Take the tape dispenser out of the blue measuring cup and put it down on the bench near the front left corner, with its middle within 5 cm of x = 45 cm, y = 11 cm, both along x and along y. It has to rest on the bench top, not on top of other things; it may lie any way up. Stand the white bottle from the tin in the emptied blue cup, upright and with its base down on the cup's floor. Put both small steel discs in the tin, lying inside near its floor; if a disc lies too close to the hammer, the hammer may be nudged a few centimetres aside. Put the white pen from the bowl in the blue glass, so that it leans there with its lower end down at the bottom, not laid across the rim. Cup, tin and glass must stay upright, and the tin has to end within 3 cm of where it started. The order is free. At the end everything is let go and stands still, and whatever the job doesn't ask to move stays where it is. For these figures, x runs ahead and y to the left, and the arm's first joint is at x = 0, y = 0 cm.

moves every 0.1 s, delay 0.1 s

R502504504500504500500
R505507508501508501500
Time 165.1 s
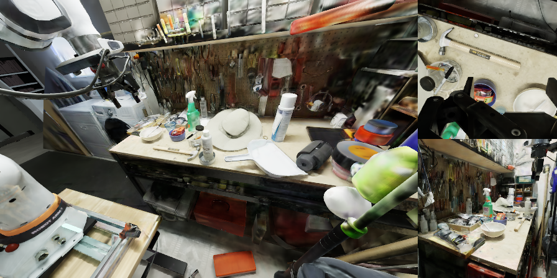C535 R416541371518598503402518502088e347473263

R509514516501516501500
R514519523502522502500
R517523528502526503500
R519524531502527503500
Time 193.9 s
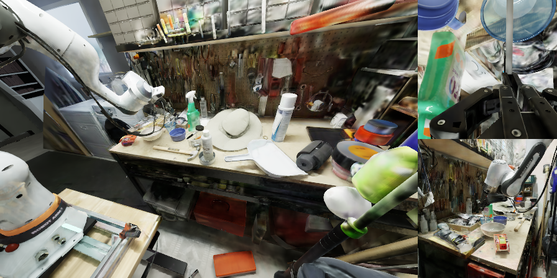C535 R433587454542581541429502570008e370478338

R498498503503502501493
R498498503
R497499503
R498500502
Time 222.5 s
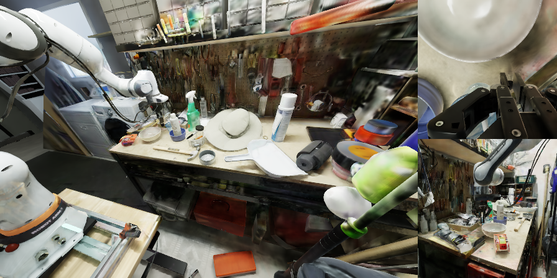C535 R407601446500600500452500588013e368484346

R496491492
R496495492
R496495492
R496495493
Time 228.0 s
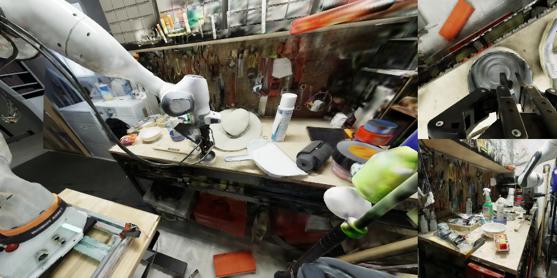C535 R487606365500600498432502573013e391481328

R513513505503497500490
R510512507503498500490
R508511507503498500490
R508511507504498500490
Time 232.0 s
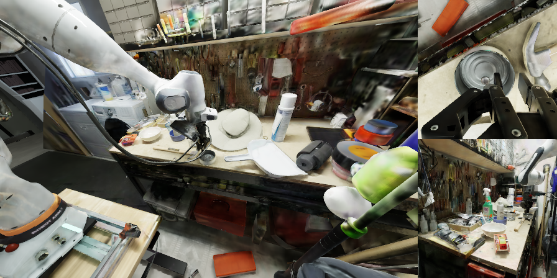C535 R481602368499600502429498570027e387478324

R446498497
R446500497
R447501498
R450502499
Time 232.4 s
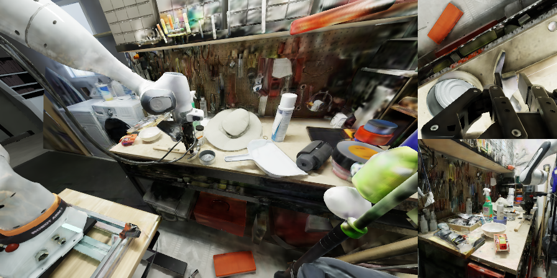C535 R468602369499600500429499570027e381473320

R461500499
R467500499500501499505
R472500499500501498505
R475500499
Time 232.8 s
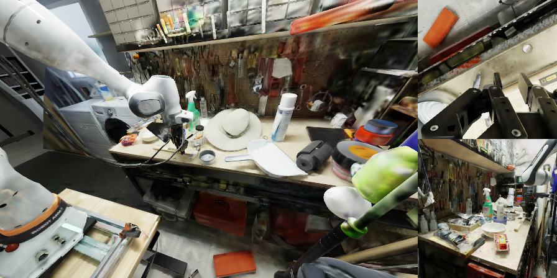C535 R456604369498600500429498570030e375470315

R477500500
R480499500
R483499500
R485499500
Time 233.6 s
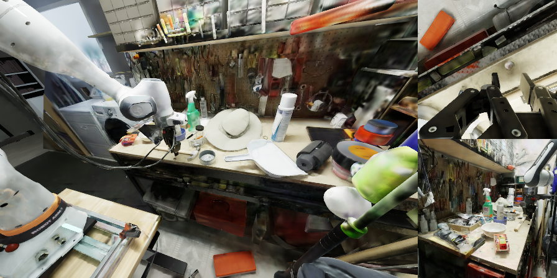C535 R447605369499600501429499570032e372469312

R493497500
R495497500
R496497500
R496497500
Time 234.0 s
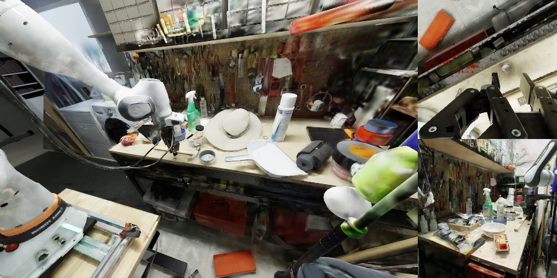C535 R446605369499600501429499570032e372469311

R496497500
R496497500
R497498500
hold
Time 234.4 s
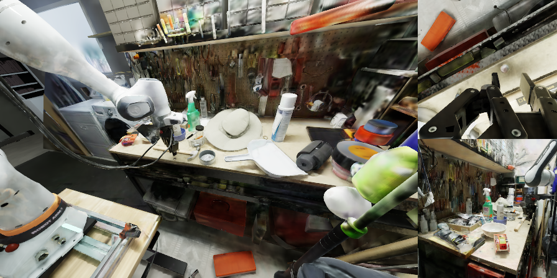C535 R445605369500600500429500571032e371468310

hold
hold
hold
hold
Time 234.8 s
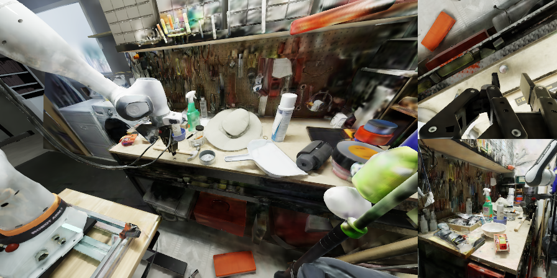C535 R445604369500600500430500571032e371468310

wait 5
R502508499
R502515499
R502519499
R501519499
R501518500
R501516501
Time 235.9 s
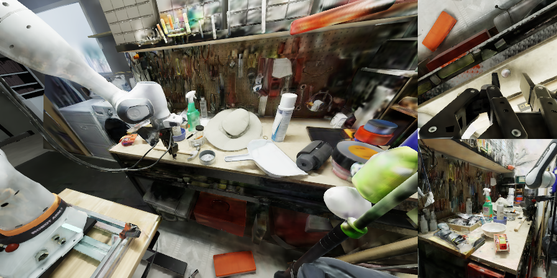C535 R445608369501600500430501571032e372469312

R501515502
R501513502
R501512503
R500512503
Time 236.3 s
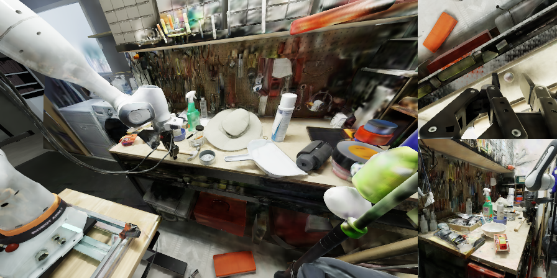C535 R445611368501600499431502572032e373470314

R500511503
R500510503
R500508503
R500506503
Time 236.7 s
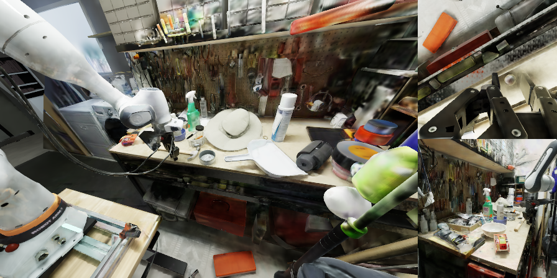C535 R445613368501600499431502572032e374470315

R500505503
R500504503
R500503502
R501502502
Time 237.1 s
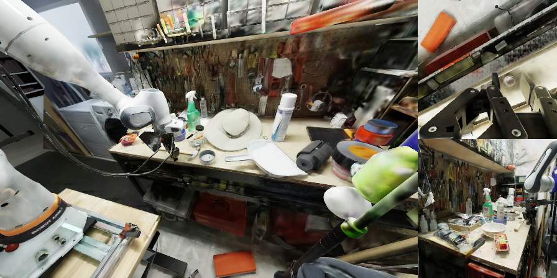C535 R445614369501600500430500572032e375470316

R501501502
R502500501
R502500501
R502500501
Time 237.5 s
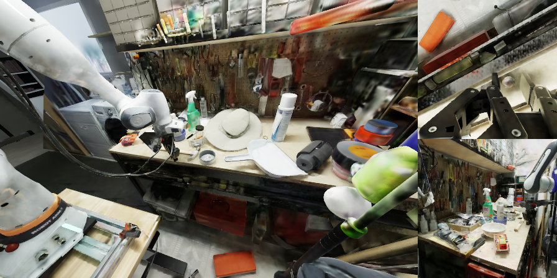C535 R445614369500600500430500571032e375471316

hold
hold
hold
hold
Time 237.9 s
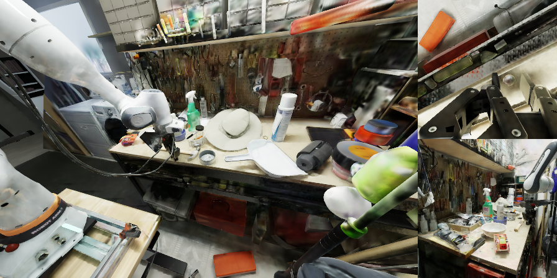C535 R445614369500600500430500571032e375471317

R499500499500500501469
R499500499500500501469
R499500499500500501472
R498501498499500501482
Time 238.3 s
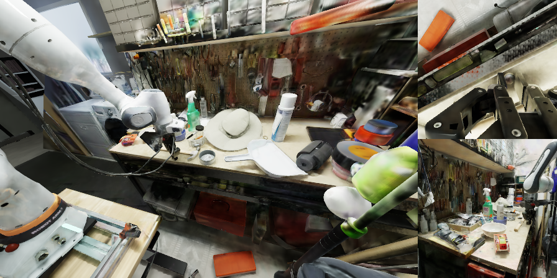C535 R445614370500600501430500571016e375471317

R498500498499500501487
R498500498499500501487
R498501498499500501487
R498500498
R499500498
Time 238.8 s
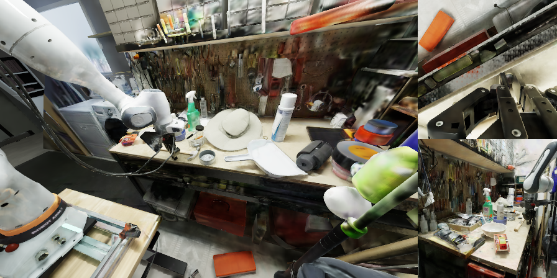C535 R445614370500600501430500571013e375471317

hold
hold
R500490499
R500479499
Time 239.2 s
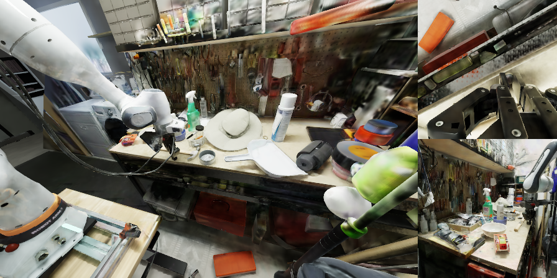C535 R445614369499600500430499571013e375471317

R501465500
R503453501
R502458501
R501468500502502498490
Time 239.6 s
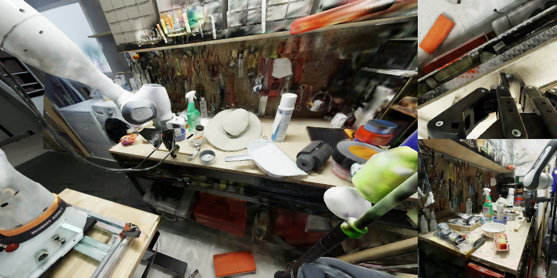C535 R445609369498600499428499570013e374470314

R500480499501502498490
R500489498501502498490
R500493498500502498490
R500494498500503498490
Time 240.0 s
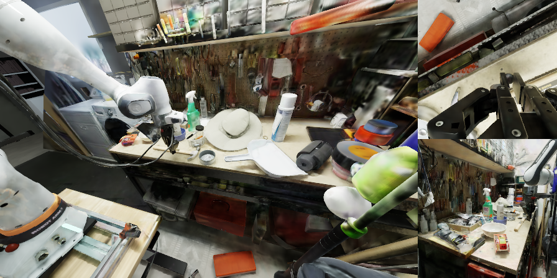C535 R445604370498600500428499570013e371469310

R500494498501502498490
R499494499
R498496499
R498498500
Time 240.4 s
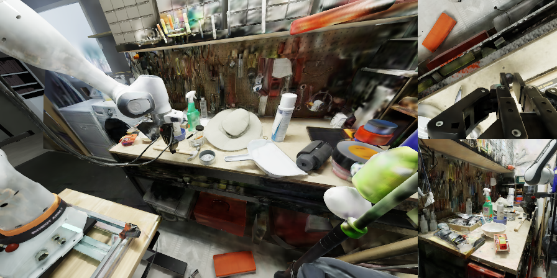C535 R446602369499600500430500571013e371468309

R498500501
R499501501
R500502502
R501502502
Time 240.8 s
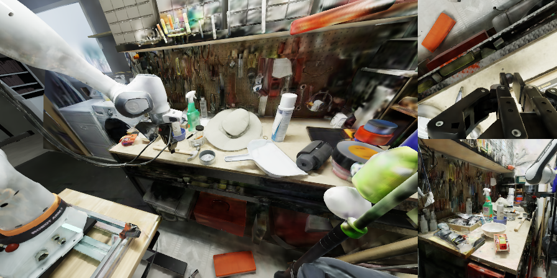C535 R445602369499600500430499571013e370468308

R502502502
R502501502
R502501501
R502502501
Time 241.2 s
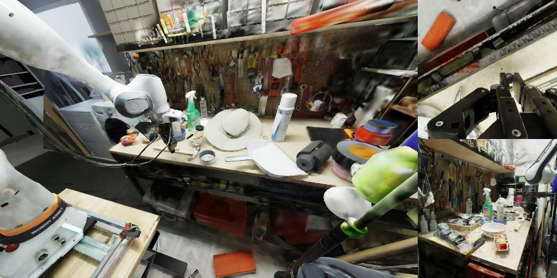C535 R445602369500600500430499571013e370468308

R501502500
R501502500
hold
R514499499
R528497498
R542495497
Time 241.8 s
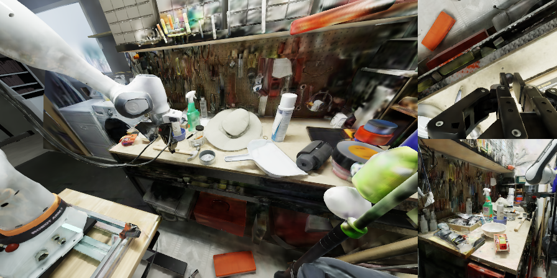C535 R446602369500600501430500572013e370468308

R551494497
R551494497
R551496497498498503490
R551498497498498503490
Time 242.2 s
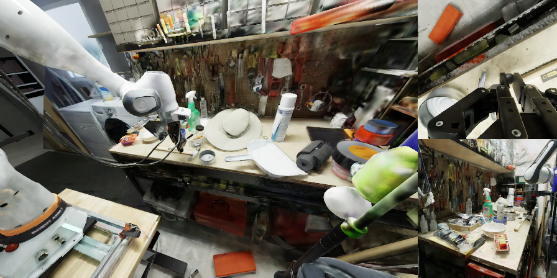C535 R459599367503600501431501573013e374469312

R548499498499498504490
R549503496499498504490
R550506495499497504490
R548508495500497504490
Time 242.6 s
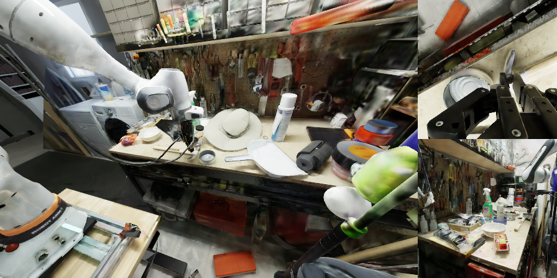C535 R472599365503600500432502573013e380473317

R543514496500497504490
R536519497500497504490
R527519499500497504490
R517521502500497504490
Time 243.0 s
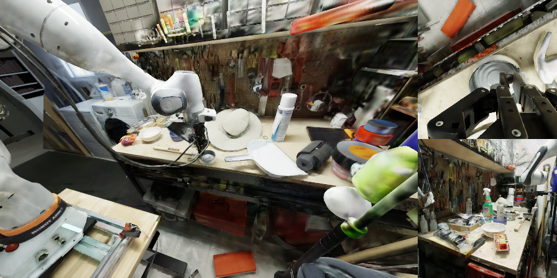C535 R484602362503600499431503573013e386477323

R510520505501497504490
R505518506502498504490
R504516507502498503490
R504513506503498503490
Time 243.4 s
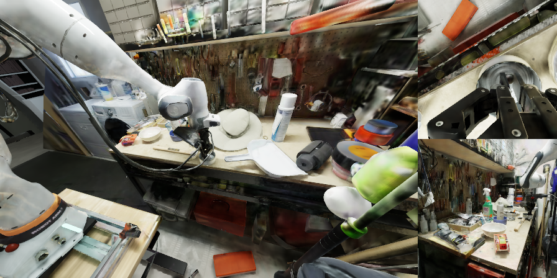C535 R487607361502600498431503573013e390480327

R505512506503497502490
R505512506503497502490
R505512506503497502490
R505511507503498502490
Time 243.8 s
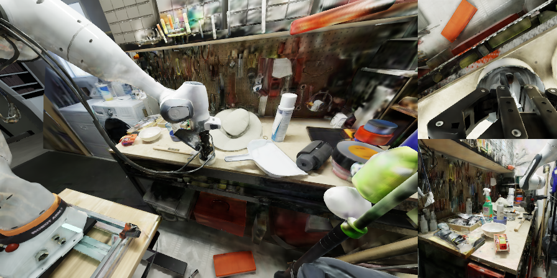C535 R487610361501600497431503573013e391482328

R505508507503498501490
R505505507503498501490
R504503507503498501490
R504503506503498502490
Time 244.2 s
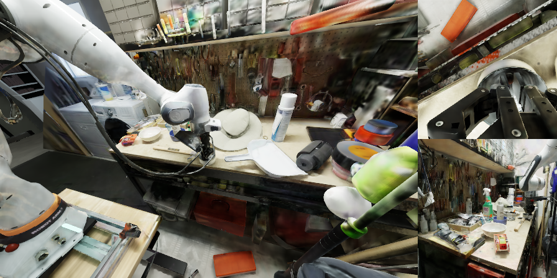C535 R487612361501600497431503573013e392483329

R504502506503498502490
R503502505502498502490
R502502502
R500502501
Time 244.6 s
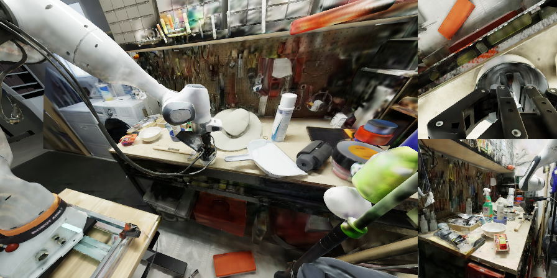C535 R488612363501600500430501572013e393483329

hold
R497499500
R497498500
R498498500
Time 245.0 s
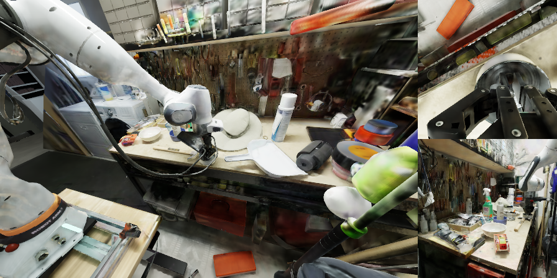C535 R488613363500600500430500571013e394484329

R499499499
R499499499
hold
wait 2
R499499499500500500514
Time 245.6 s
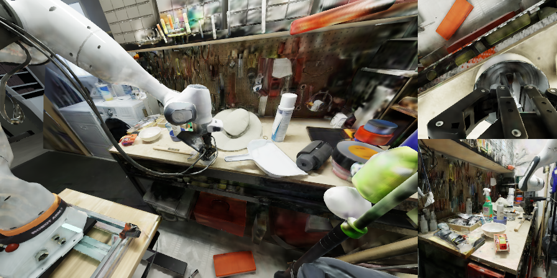C535 R488613363499600500430500571013e394484329

R499499499500500500513
R499499499500500500513
R499499499500500500505
hold
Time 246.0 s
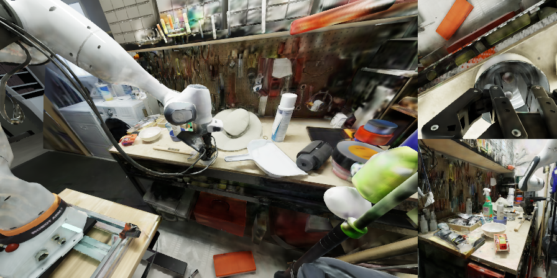C535 R488613363499600500430500571027e394484329

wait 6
R499485500
R499471500
R499450500500500499521
R500435500500500499521
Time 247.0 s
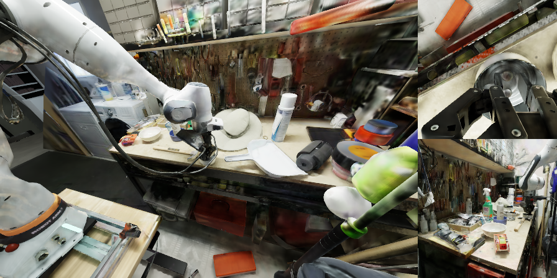C535 R488609363499600500430499571028e392482327

R499426500499501499540
R499424501499501499540
R499447501498502499539
R500471501498502499530
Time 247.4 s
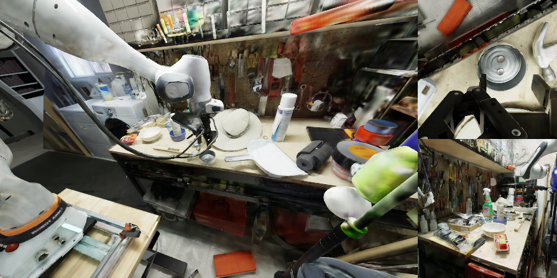C535 R488589363499600502429498570064e386476321

R501492501497502499520
R502504501496502499510
R503506502496502499500
R503506502496502499500
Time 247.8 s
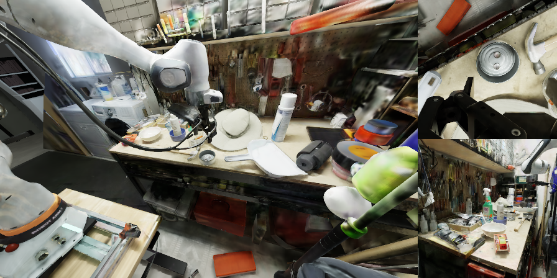C535 R487582362499600503429497570088e384474318

R504506502497502499500
R504504501
R505501501
R506499501
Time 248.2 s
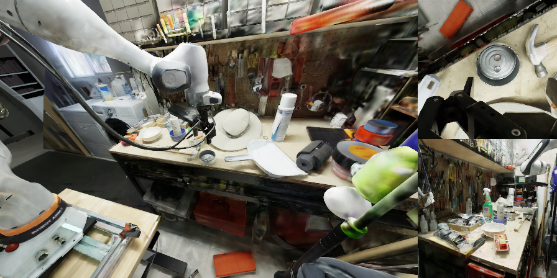C535 R486584363498600500430499571088e384475319

R505498501
R503499501
hold
hold
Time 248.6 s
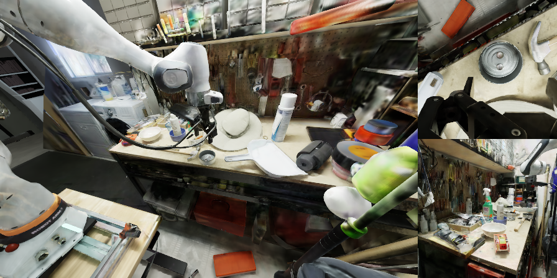C535 R488584363499600499430500571088e385475320

hold
hold
hold
hold
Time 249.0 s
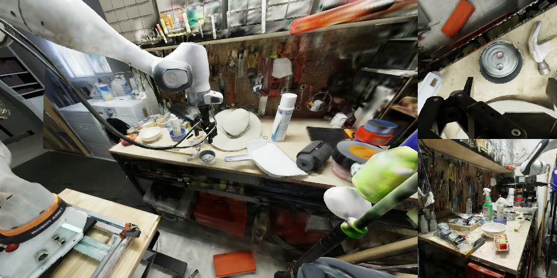C535 R488584363499600499430500571088e385475320

hold
hold
hold
hold
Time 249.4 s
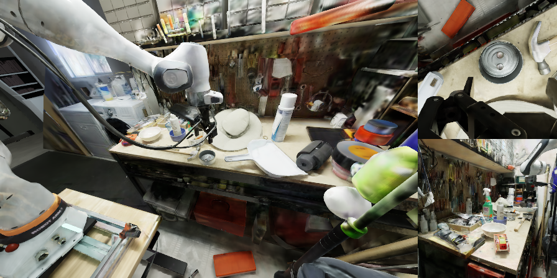C535 R488584363499600499430500571088e385475320

hold
hold
hold
hold
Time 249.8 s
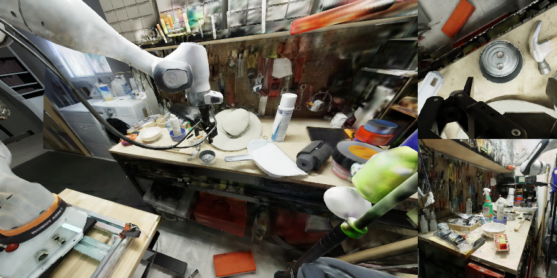C535 R488584363500600499430500571088e385475320

done
